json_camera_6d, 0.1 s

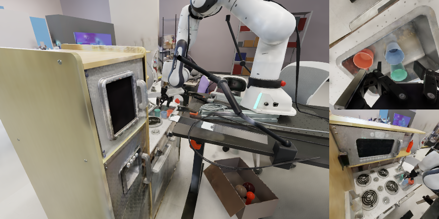R -4 -13 1119, -11 85 51, -77 25 -59, 70. Camera 469, 0 -92 -40
{"arm": {"position": [-0.004, -0.013, 1.119], "rotation": [0.629, 0.456, -0.629, -0.770, 0.254, -0.586], "gripper": 0.070}}

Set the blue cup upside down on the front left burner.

{"arm": {"position": [-0.005, -0.011, 1.121], "rotation": [0.632, 0.456, -0.627, -0.767, 0.255, -0.588], "gripper": 0.070}}
